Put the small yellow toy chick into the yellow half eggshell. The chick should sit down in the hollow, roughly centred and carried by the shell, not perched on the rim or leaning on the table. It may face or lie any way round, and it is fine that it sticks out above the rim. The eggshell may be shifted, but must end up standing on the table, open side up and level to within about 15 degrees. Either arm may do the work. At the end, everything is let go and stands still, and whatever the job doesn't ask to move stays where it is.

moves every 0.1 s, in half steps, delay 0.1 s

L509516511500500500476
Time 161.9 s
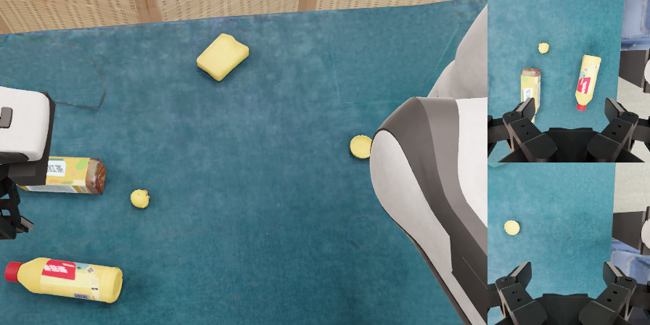C566 R555646307501600499505499400085e561559190 L432643303501600502504502400085e437560184

L516532521500500500476
L534570545500500500479
L551606564498500500488
L566640576
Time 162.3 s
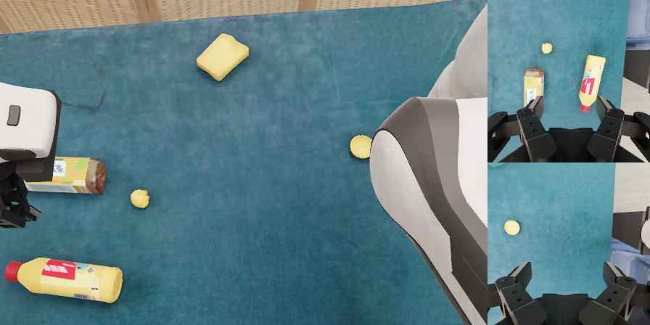C566 R555646307501600499505499400085e561559190 L433646307500600504504504400063e437558188

L572658580492498497500
L570670578492498497500
L566672576492498497500
L559674569492496497500
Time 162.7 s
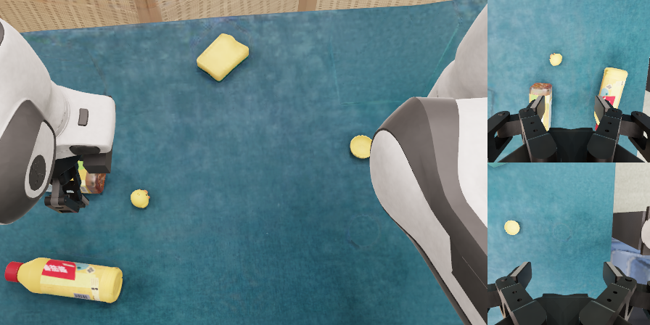C566 R555646307501600499505499400085e561559190 L441666317499600503503503400061e437553208

L555674567494496498500
L542658556494496498500
L531644543
L519612532
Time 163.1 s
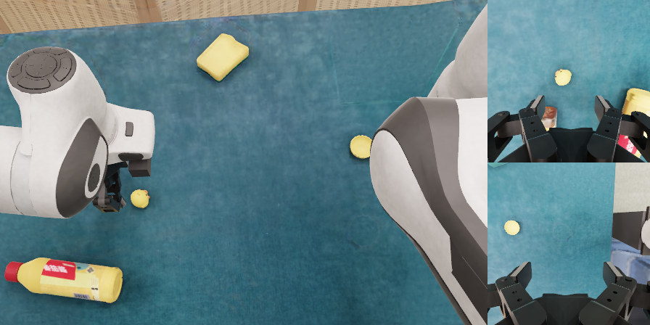C566 R555646307501600499505499400085e561559190 L448689325501600501504501400061e438552234

L514584523
L511550517
L507526513
L505512510
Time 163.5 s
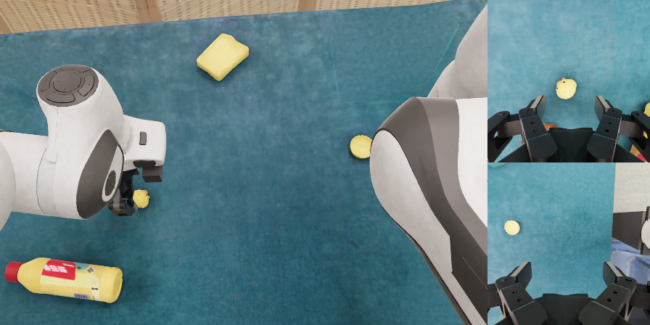C566 R555646307501600499505499400085e561559190 L449701327501600499504499400061e438556247

L505506508
L505508506
L504508504
L504508502
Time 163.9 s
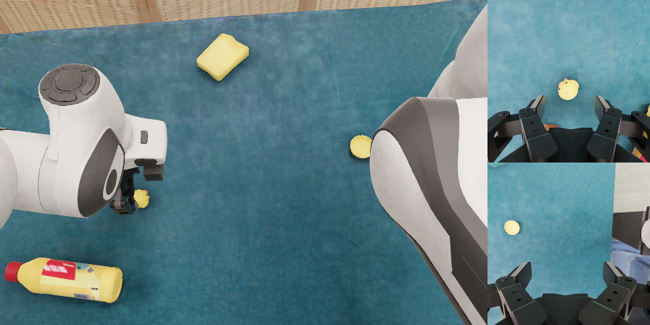C566 R555646307501600499505499400085e561559190 L449701328501600500504500400061e438556248

L504508502
L502506502
L500504502
hold
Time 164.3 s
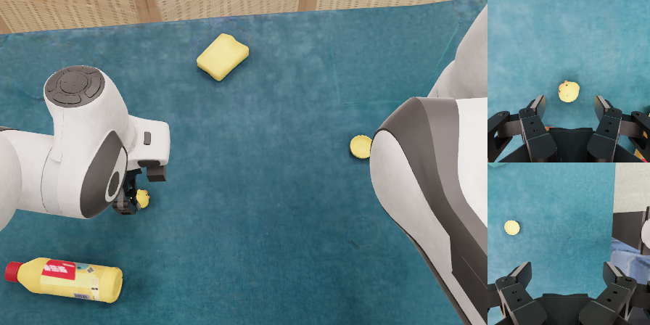C566 R555646307501600499505499400085e561559190 L450703328500600500504500400061e438557249

hold
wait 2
L498514500
L498528500
L498538500
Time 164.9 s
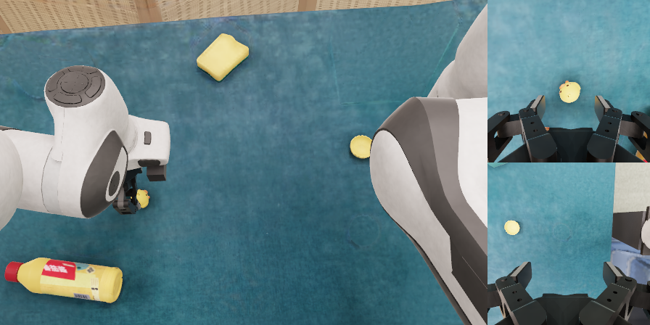C566 R555646307501600499505499400085e561559190 L450703328500600500504500400061e438557250

L500540498
L500536500
L502530500
L502524502
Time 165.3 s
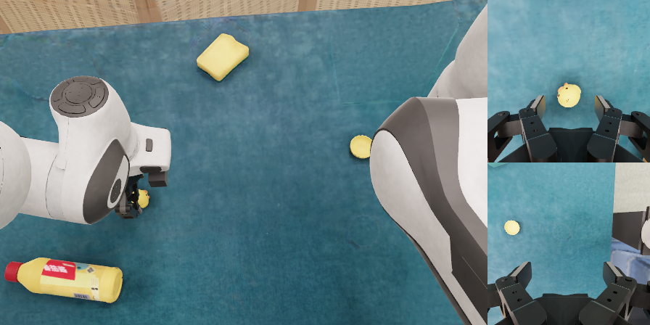C566 R555646307501600499505499400085e561559190 L450708328500600500504500400061e438559255

L502522504
L500520504
L500518504
L500512502
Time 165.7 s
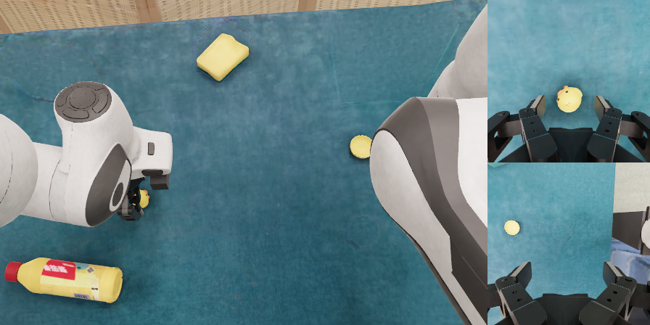C566 R555646307501600499505499400085e561559190 L450712328500600500504500400061e438560258

L500506502
hold
hold
hold
